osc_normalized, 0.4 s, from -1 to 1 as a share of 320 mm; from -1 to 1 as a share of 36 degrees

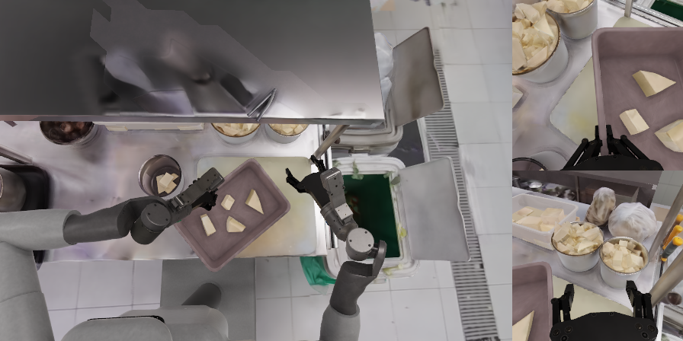R 440 -325 246, 84 41 -36, 45 -89 5, 72. L 389 -84 176, 43 -48 -76, -78 -62 -5, 4. Camera 225 -158 1054, 24 -5 -97, -1 -100 5

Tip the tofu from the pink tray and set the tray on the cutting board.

[-0.064, 0.104, -0.016, -0.017, 0.254, 0.233, -1.00, 0.000, 0.000, 0.000, 0.000, 0.000, 0.000, 1.00]
